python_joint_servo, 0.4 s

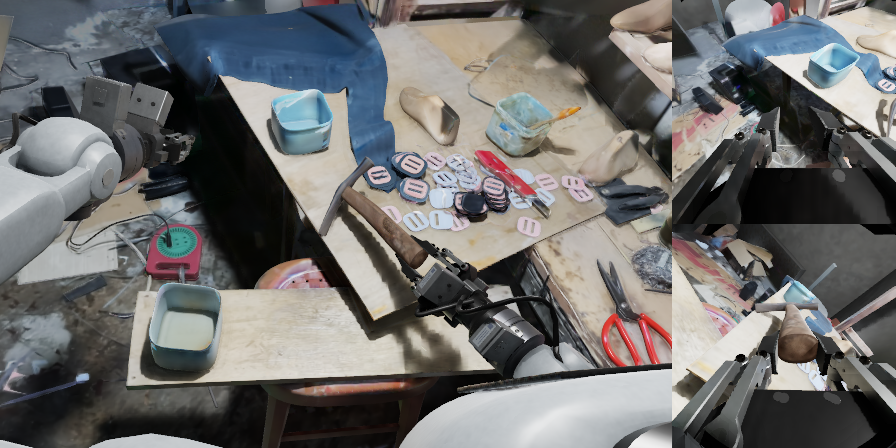R joints -80 69 5 110 -32 -7 -3, 452 -33 102, 87 43 -26, 49 -61 63, 36. L joints -10 -21 62 -94 -82 17 -4, 628 314 177, 73 -29 -62, -37 -93 0, 37. Camera -10 194 838, 57 -13 -81, -10 -99 9
right.servo_j([-1.401, 1.199, 0.091, 1.911, -0.553, -0.130, -0.060])
right.gripper.move(0.036)
left.servo_j([-0.171, -0.363, 1.078, -1.644, -1.424, 0.305, -0.071])
left.gripper.move(0.037)

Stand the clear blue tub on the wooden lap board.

right.servo_j([-1.425, 1.270, 0.135, 1.797, -0.308, 0.011, -0.025])
right.gripper.move(0.000)
left.gripper.move(0.038)
